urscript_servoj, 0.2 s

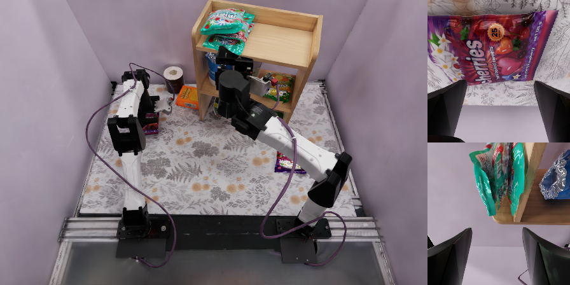R joints 52 98 105 -6 61 89, 399 -4 470, 99 -15 1, 1 -1 -100, 64. L joints 2 145 141 -87 0 89, 479 362 70, -1 0 -100, -100 -4 1, 87. Camera -177 21 951, 51 1 -86, 0 -100 -2
servoj([0.9029, 1.7119, 1.8271, -0.1040, 1.0572, 1.5475]) # right
rq_move(75) # right
servoj([0.0385, 2.5247, 2.4644, -1.5253, -0.0024, 1.5602]) # left
rq_move(8) # left

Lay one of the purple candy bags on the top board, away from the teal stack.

servoj([0.9958, 1.6435, 1.7279, -0.0405, 1.1283, 1.4690]) # right
rq_move(72) # right
servoj([0.0325, 2.5869, 2.4511, -1.4489, -0.0018, 1.5519]) # left
rq_move(6) # left
